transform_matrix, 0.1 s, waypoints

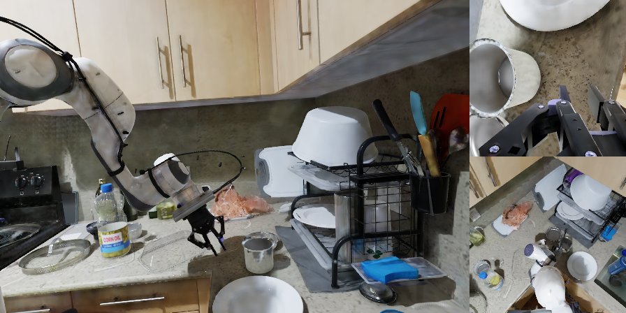R 549 -42 75, 21 -47 -86, -79 43 -43, 26. Camera 88 -642 457, 68 73 -12, 72 -69 -8
matrix: -0.572 -0.794 0.207 0.549 -0.770 0.432 -0.469 -0.042 0.282 -0.428 -0.859 0.075; gripper: 0.026

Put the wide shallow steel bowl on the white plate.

matrix: -0.382 -0.910 0.163 0.601 -0.901 0.327 -0.287 -0.027 0.208 -0.256 -0.944 0.054
